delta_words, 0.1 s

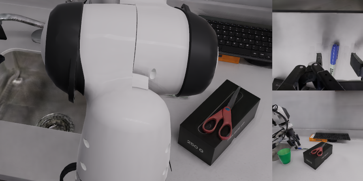R 25 857 773, 38 92 -7, 19 0 98, 52. Camera 885, 0 75 66, 100 0 0

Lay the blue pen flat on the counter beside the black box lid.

R left 6 up 56 ccw 1 open 30
